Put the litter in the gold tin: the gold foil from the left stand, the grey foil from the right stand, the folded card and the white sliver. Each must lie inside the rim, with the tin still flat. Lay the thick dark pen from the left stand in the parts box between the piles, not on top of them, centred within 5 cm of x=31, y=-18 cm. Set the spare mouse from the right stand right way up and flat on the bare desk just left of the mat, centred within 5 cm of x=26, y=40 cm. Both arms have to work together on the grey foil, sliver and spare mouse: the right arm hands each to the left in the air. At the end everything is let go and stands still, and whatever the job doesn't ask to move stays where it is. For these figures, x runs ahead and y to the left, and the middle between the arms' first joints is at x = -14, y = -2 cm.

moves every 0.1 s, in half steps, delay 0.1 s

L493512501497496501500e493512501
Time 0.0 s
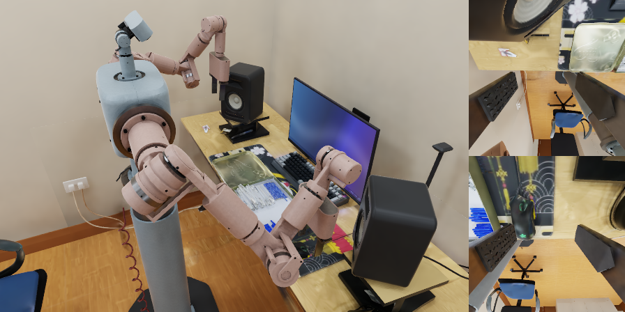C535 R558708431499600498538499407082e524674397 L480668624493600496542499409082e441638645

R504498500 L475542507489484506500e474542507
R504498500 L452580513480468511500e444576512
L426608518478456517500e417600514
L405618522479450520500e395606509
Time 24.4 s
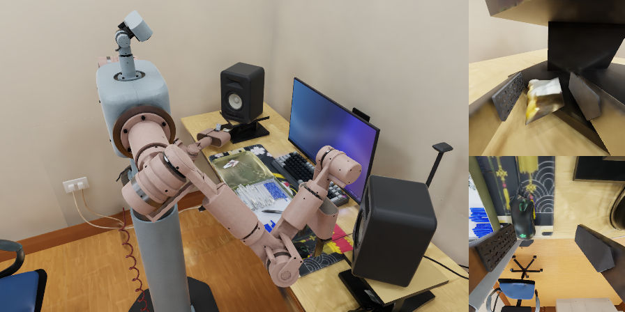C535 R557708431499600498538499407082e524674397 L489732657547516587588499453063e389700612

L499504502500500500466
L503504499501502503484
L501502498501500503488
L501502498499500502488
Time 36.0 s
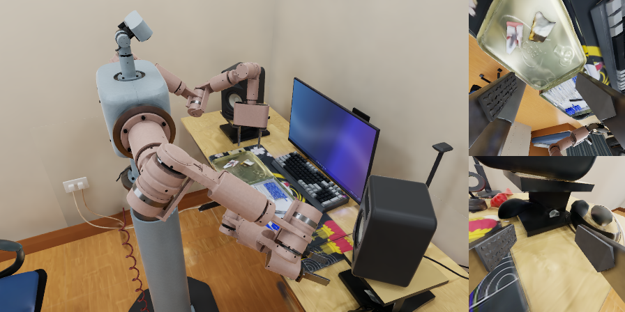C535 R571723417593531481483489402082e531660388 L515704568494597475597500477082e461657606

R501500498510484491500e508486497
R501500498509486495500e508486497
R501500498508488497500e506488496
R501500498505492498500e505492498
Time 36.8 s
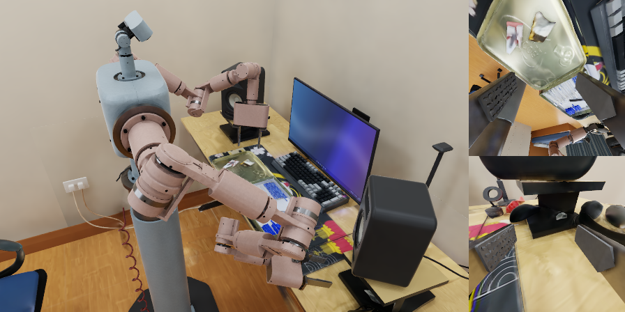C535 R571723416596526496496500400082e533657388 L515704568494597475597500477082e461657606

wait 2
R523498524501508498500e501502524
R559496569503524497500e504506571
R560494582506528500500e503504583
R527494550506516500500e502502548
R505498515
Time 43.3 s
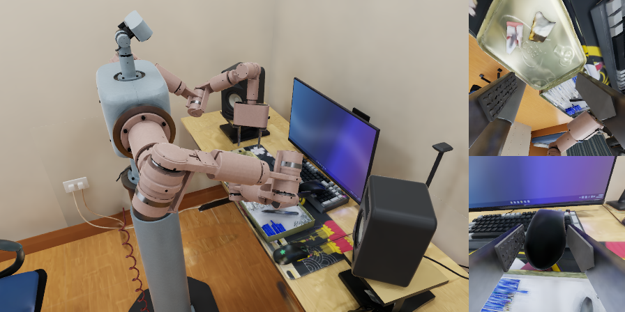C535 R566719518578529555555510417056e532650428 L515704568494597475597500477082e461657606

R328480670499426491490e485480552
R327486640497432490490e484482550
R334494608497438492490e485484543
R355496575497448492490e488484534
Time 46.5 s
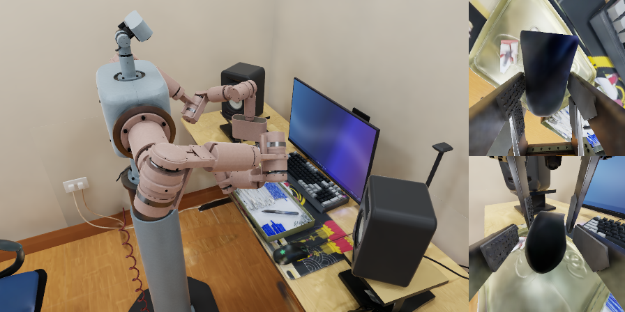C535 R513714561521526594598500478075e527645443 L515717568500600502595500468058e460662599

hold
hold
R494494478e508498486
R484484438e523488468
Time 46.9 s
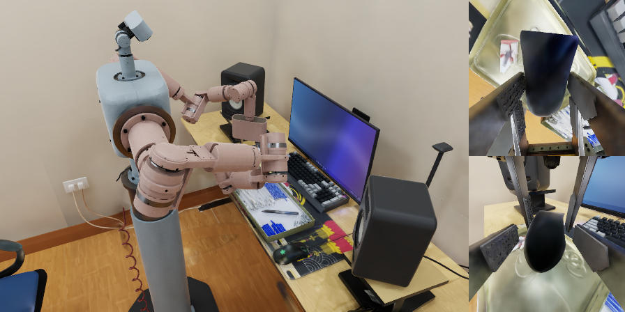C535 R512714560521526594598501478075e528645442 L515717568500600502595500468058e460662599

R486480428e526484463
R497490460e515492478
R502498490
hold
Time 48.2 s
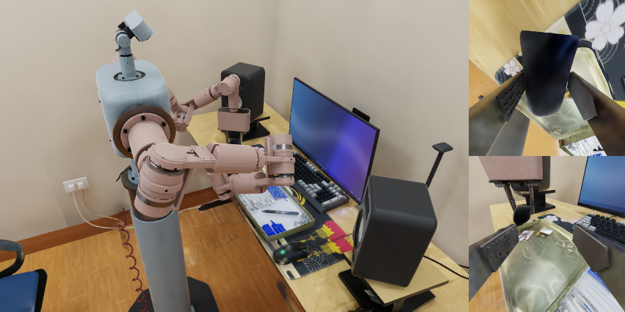C535 R510712550521526594598501478075e531643437 L496723601500600501599501483058e441679609

L489504511
hold
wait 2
L493506512498500499490e489508500
L473520545496496499490e465524501
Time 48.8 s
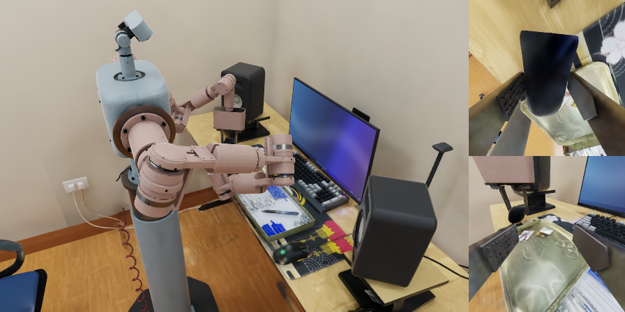C535 R510712550521526594598501478075e531643437 L492724605499600501599501485058e436683610

L444538581497490497490e439540501
L418548603498486499490e423546499
L408546601501486503490e425540498
L429530569501488503490e447526498
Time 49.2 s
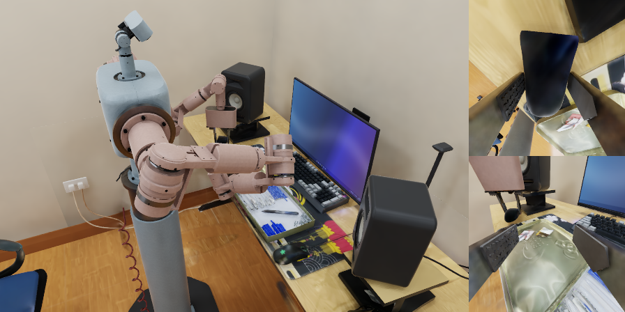C535 R510712550521526594598501478075e531643437 L481731621500600499600499490058e426689610

L467514528502494501490e475512498
L493504508
hold
hold
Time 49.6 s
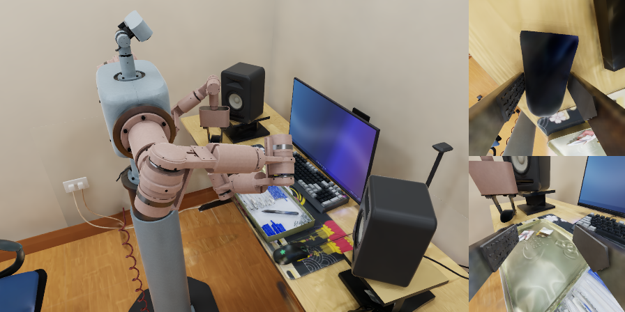C535 R510712550521526594598501478075e531643437 L474734627500600500600500494058e420692610

hold
L500510500
L500520500
L498524499
L498514499
L498504499500500500525
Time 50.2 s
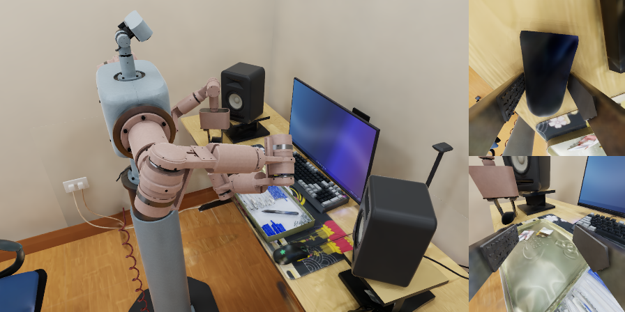C535 R510712550521526594598501478075e531643437 L475737627500600500600500494058e419693609

L500502500500500500525
L500500500500500500511
hold
hold
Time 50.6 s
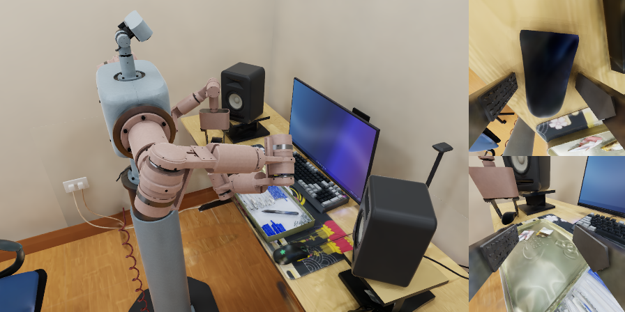C535 R510712550521526594598501478075e531643437 L474737627500600500600500494082e419693609

hold
L500488500
L500476500
L502472501e522494489
L502470501e524492488
L503470499
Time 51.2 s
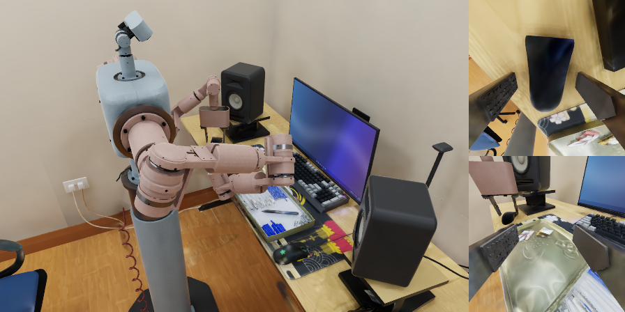C535 R510712550521526594598501478075e531643437 L474733627500600501600500494082e421692609

L502470501
L502474501
L501486498
L501496498
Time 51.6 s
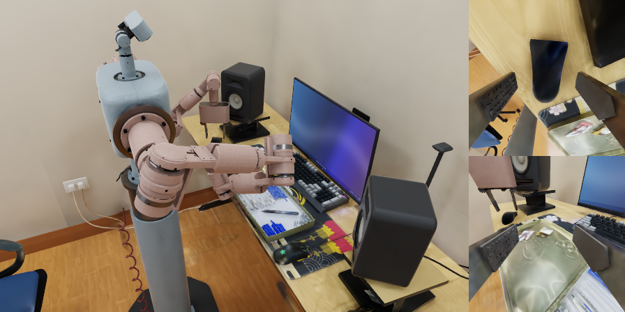C535 R510712550521526594598501478075e531643437 L474728628500600501600500494082e424690609

hold
hold
L536488465492504499500e529486497
L605458389480512501500e589450488
L643424333474518505500e629418481
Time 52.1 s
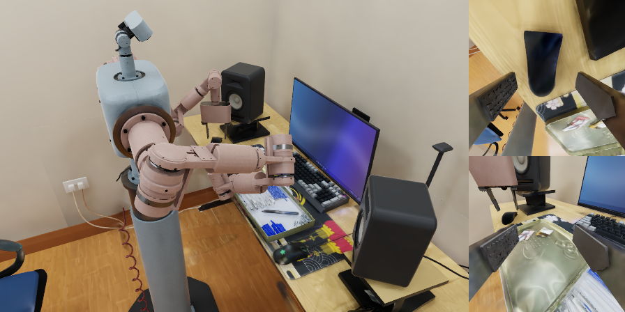C535 R510712550521526594598501478075e531643437 L479726621499600496600500492082e428688608

L611424359481518503500e607422481
L550458436493512501500e549462490
L512488487
hold
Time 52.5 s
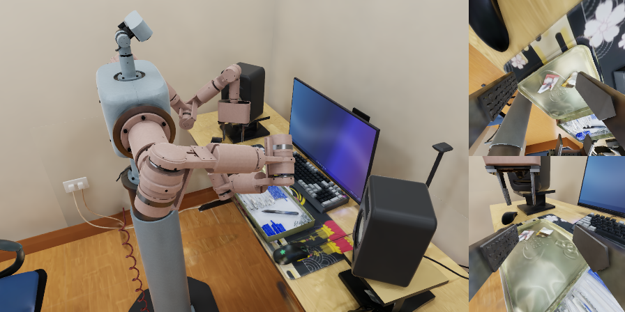C535 R510712550521526594598501478075e531643437 L498715599497599486599501483082e445676605

hold
hold
L515494480498502499500e510492497
L551478432493506497500e533468492
L579458383486510497500e559438487
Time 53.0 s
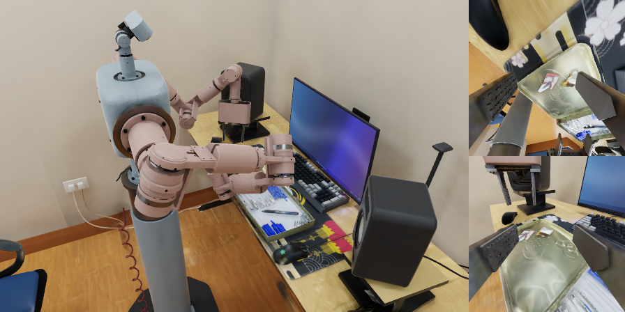C535 R510712550521526594598501478075e531643437 L499714596496599484598501482082e447674605

L585444358485512500500e572418482
L566446367488508504500e566418481
L540460412493504501500e543442485
L516482465e517474494
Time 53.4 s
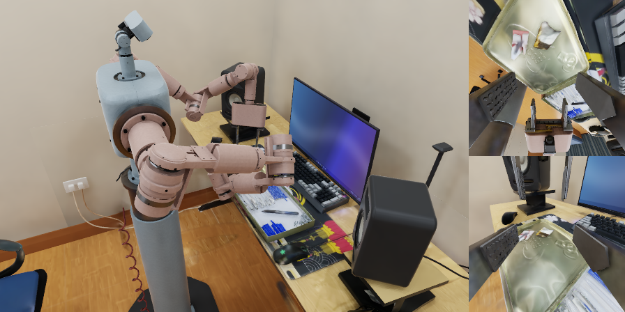C535 R510712550521526594598501478075e531643437 L514705570495597475597499477082e459662602

L503496493
hold
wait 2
R518498492503508503500e503508488
R572496464508528512500e507532455
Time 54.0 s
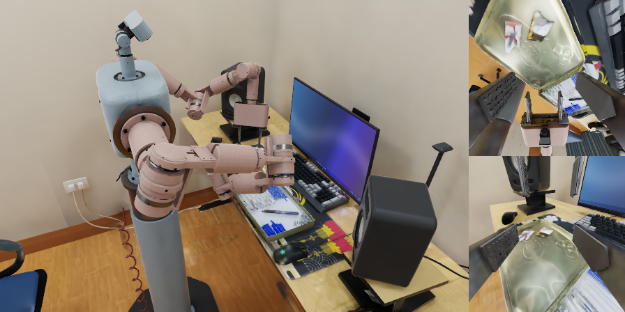C535 R510712549521526594597501478075e532645435 L515704568495597474597499477082e461659601

R643500417513556520500e510560411
R705512354516580526500e506578373
R737530285516596526500e493584346
R647526350507560514500e492550402
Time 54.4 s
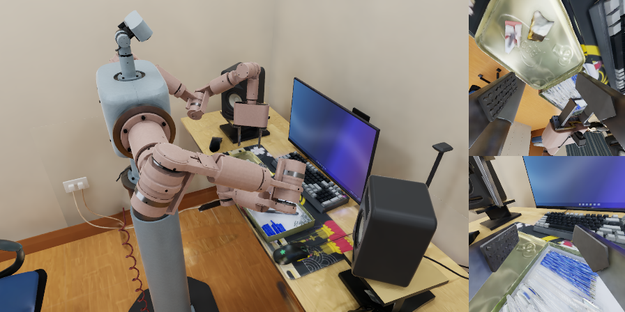C535 R543712528557522579577518439075e532655418 L515704568495597474597499477082e461659601

R635532315504562510500e484542396
R664532227505584509500e471548363
R612528297500558504500e479528403
R576520311499548502500e476518415
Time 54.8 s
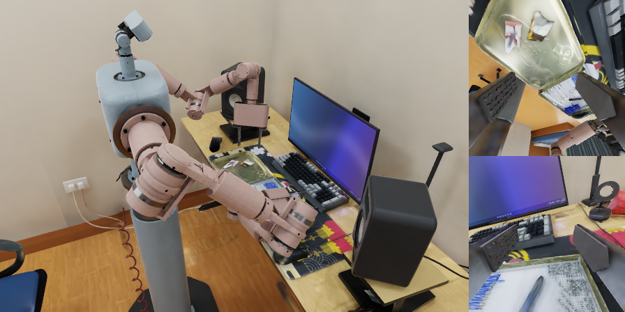C535 R573718486587525543537525411075e529665395 L515704568495597474597499477082e461659601

R574508288500554500500e471516411
R555508321496544499500e475510428
R516504427498518499500e490504472
R504502484
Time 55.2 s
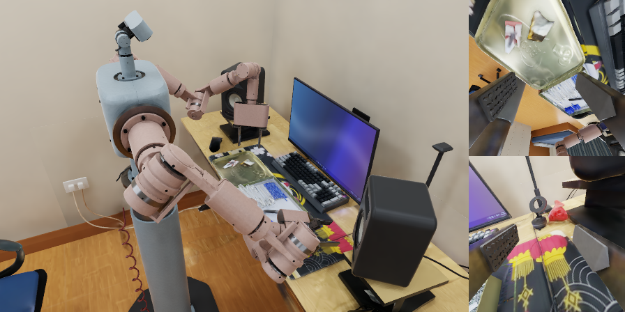C535 R585720452596525515509524403075e524668380 L515704568495597474597499477082e461659601

hold
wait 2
R524520404487518495500e484506470
R553544224460548482500e453514412
R537534274467538487500e462510429
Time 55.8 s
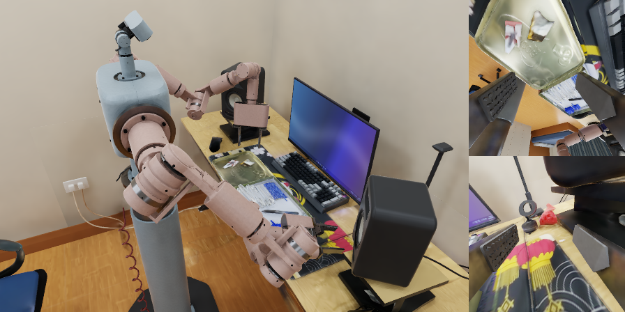C535 R591723428598519497495513401075e521669375 L515704568495597474597499477082e461659601

R510518319470526490500e469502442
R507502403483514493500e482502469
R501504455493508497500
hold
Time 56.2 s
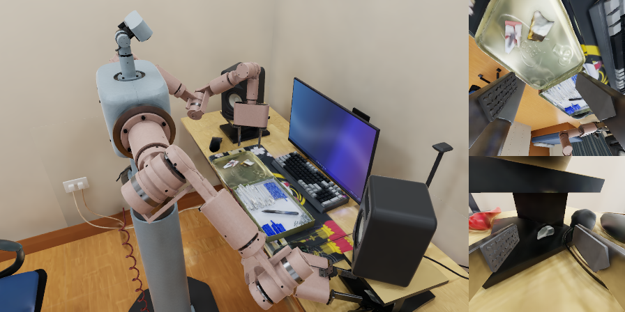C535 R592726404598514483483500402075e516670365 L515704568495597474597499477082e460659601

hold
hold
hold
R501500498500500500480
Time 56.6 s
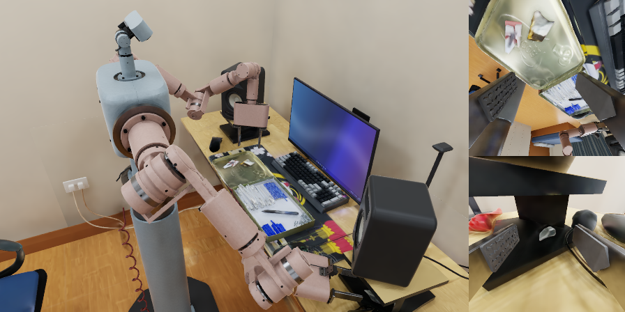C535 R593725405598513483483500401075e516670366 L515704568495597474597499477082e460659601

R501500498500500500480
R500500500500500500491
hold
hold
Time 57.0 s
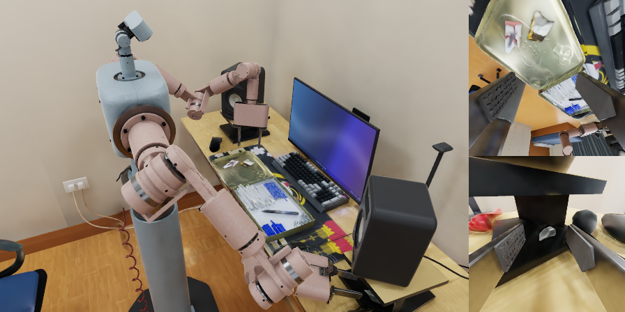C535 R593725405598513483483500401057e516670366 L515704568495597474597499477082e460659601

hold
R516508498e502500501
R551528492e504502510
R575540485e506504517
R562532486e505504515
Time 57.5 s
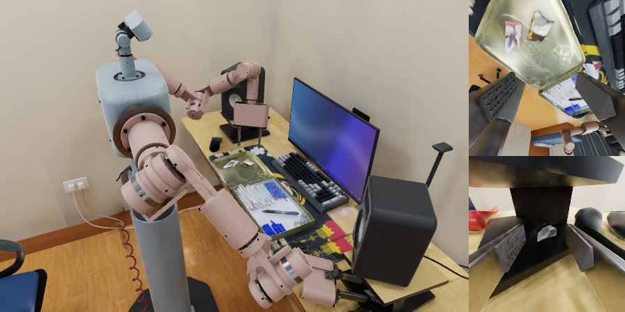C535 R599729404598513483483500401056e516670367 L515704568495597474597499477082e460659601

R527514492e504500506
R505504498
hold
hold
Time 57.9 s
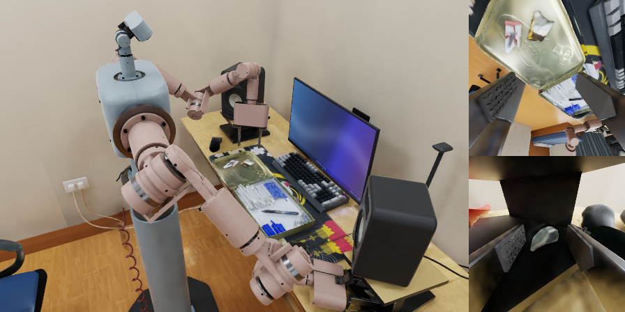C535 R605732402598513483483500402056e517671369 L515704568495597474597499477082e460659601

hold
R500502500500500500466
R500504500500500500466
R500502500500500500485
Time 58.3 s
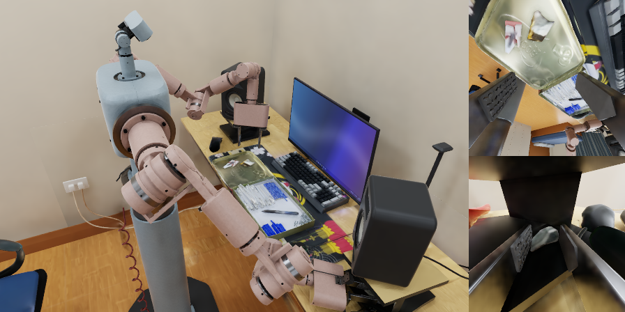C535 R605732402598513483482500402034e517671369 L515704568495597474597499477082e460659601

R499502502500498500490
R500500500500500500490
R500500500500500500490
hold
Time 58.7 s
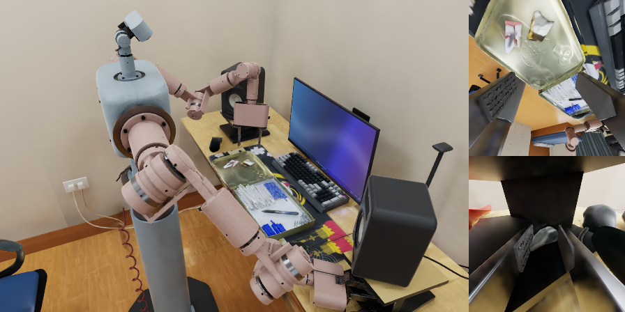C535 R605732402598512483483500401032e517671368 L515704568495597474597499477082e460659601

R492488503e503494493
R471464508e503484482
R456446508e504478474
R462452502e503480475
R484476498e503490488
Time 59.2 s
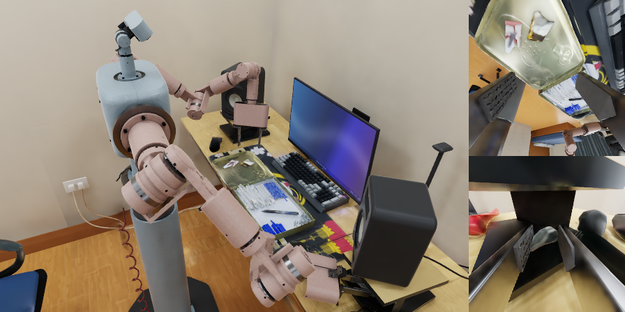C535 R599726404598513484483501401032e517669366 L515704568495597474597499477082e460659601

R498494499
hold
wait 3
R490504556507490505490e507502516
R458506695519466516490e523506555
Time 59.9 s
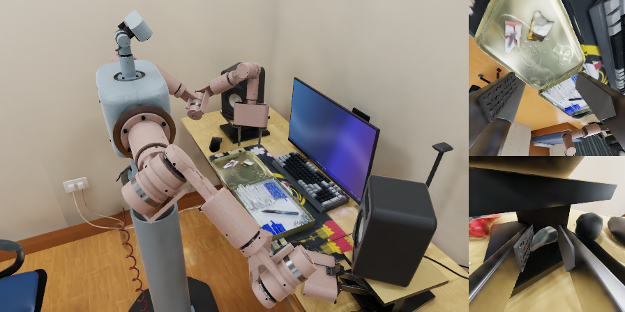C535 R597724407598515485485502401032e519668368 L515704568495597474597499477082e460659601

R404488841531438525490e541506603
R426482738524456516490e528504576
R392456741523448513490e527496582
R343436777522434515490e531488599
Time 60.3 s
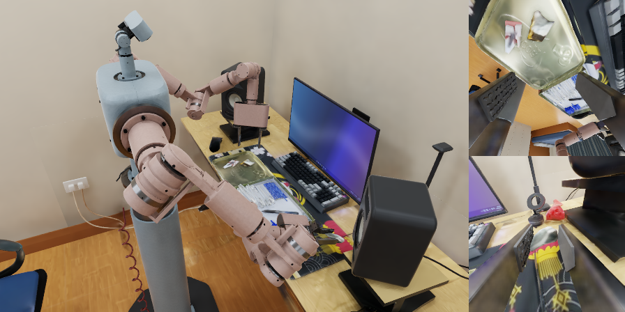C535 R582722456594527520516517403032e524668380 L515704568495597474597499477082e460659601

R387448690518456509490e520492573
R435466592509476506490e510492539
R466486542503488503490e506496517
R485492520
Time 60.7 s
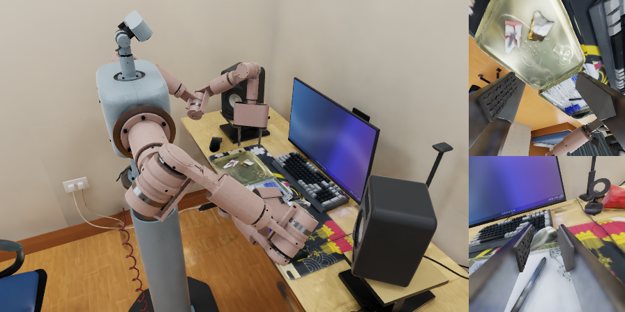C535 R560713490582530549541528414032e527667392 L515704568495597474597499477082e460659601

hold
hold
hold
R490500526501492498490e504496512
R459502596500472496490e511488552
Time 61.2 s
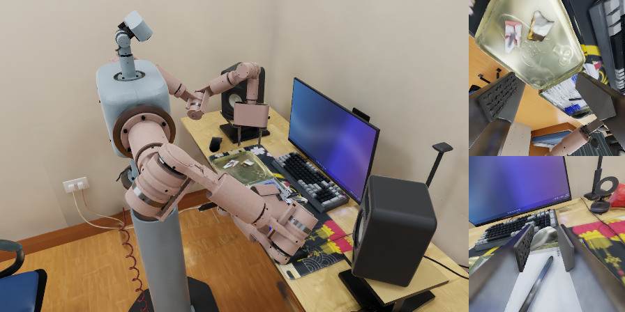C535 R560713490582529549542528414032e528666395 L515704568495597474597499477082e460659601

R414504677499448491490e516476599
R374500727497430486490e518458639
R344498737491422479490e509440659
R335496716489420474490e497426663
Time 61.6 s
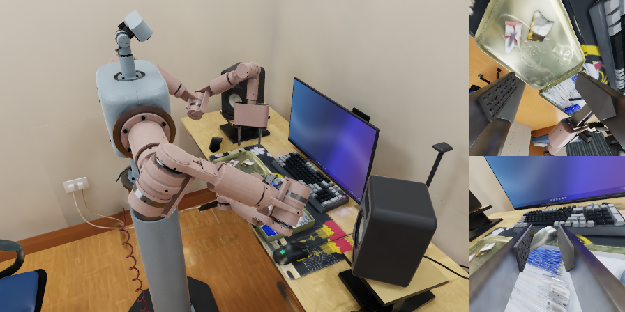C535 R541715526559525577574522436032e530660414 L515704568495597474597499477082e460659601

R348500678487428473490e485422645
R384500628487444473490e480432615
R429498575492466482490e482454572
R471498529497486492490e493480529
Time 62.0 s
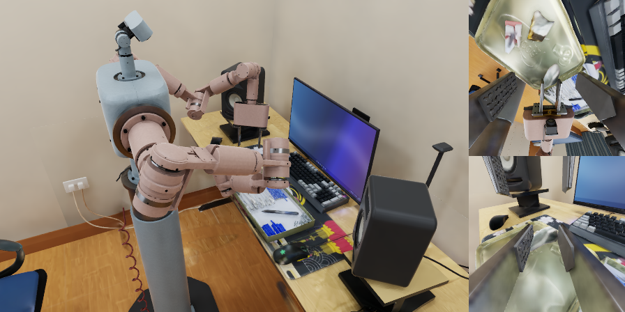C535 R514715558524526594597503474032e528647440 L515704568495597474597499477082e460659601

R493498508
hold
hold
hold
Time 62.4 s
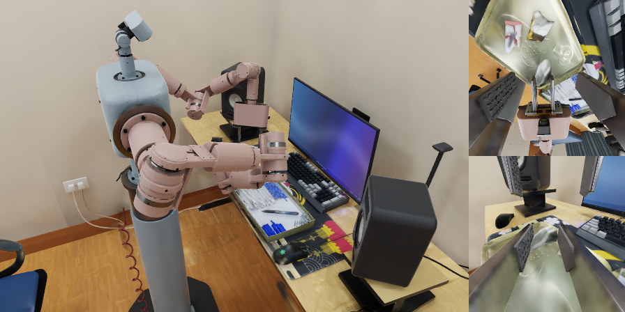C535 R512715561521526594598501478032e527645443 L515704568495597474597499477082e460660601

hold
L498534495500506500500e492514499
L491598484499514497500e471548497
L486614481499516497500e465558497
L487566490500508500500e479534498
L494516498
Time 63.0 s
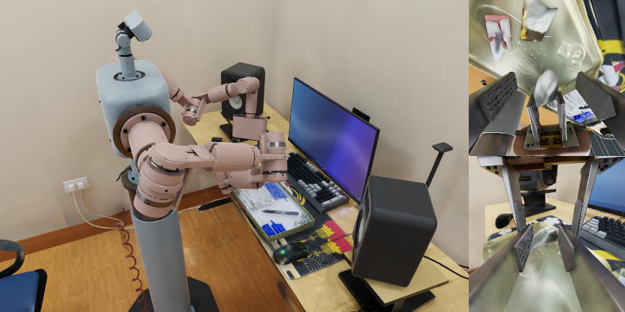C535 R512715561521526594598501478032e527645443 L513720565493596474595498469082e456666601

hold
hold
hold
hold
L502500501500500500460
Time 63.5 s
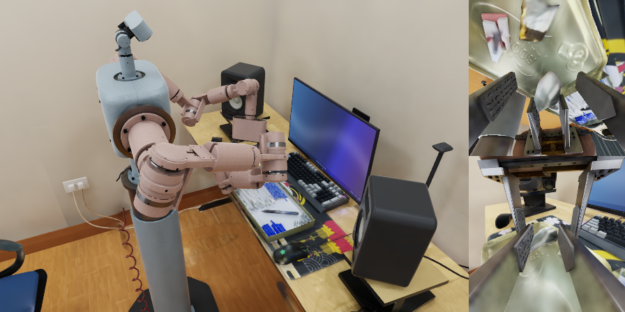C535 R512715561521526594598501478032e527645443 L513720565494596475595498468082e455667601

L500502500500500500460
L500502500500500500461
L500500500500500500474
L500500500500500500488
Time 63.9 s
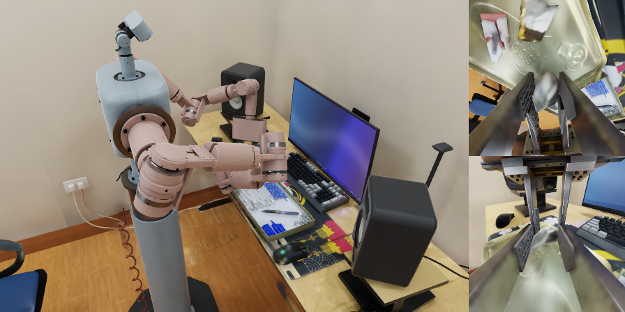C535 R512715561521526594598501478032e527645443 L513720565494596474595498468031e455667601

L500500500500500500491
L500500500500500500491
R500500500500500500520 L500500500500500500491
R500500500500500500520
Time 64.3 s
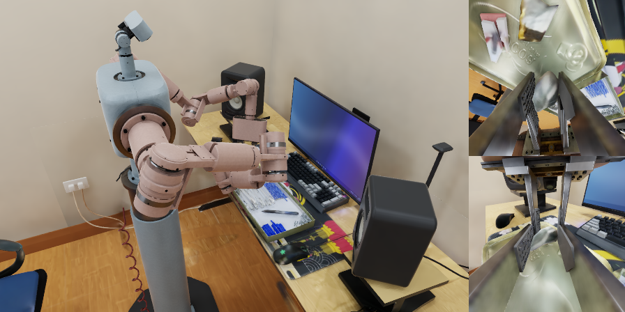C535 R512715561521526594598501478037e527645443 L513720565494596474595497468031e455667601

R500500500500500500509e501514487
Re501514487
R503502499
R497500501
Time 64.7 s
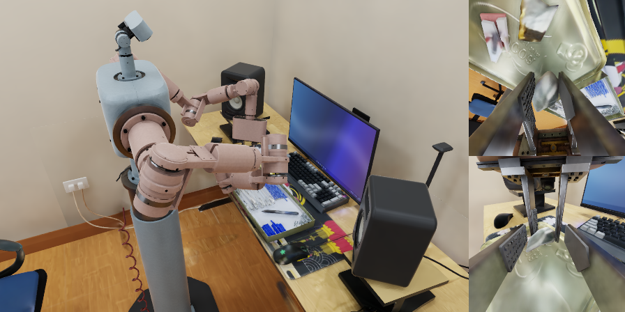C535 R513715561521526594597501478051e528646442 L513720565494596474595498468031e455667601

hold
hold
R498496488e506500491
R493490465e514494482
R491490458e515492480
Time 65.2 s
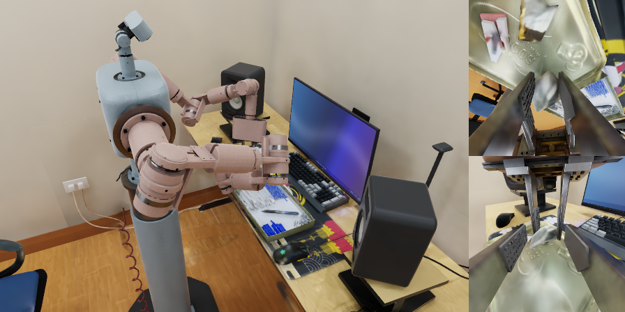C535 R511714559521526594598501478051e528646441 L513720565494596474595498468031e455667601

R499496476e509496489
R502498494
hold
hold
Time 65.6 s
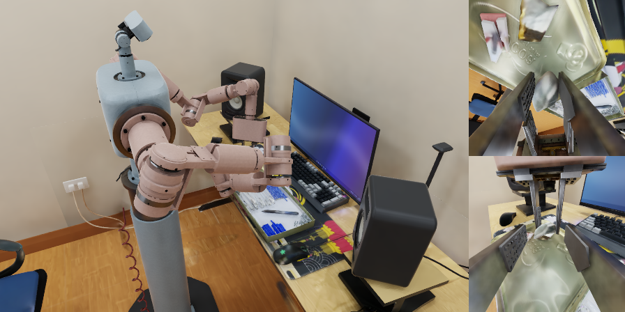C535 R510713555521526594598502478051e530645438 L513720565494596474595498468031e456667601

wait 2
L506520500508496501490e503500493
L523562507531488497490e510500476
L538586513547486491490e512500464
L534566512539492490490e509500467
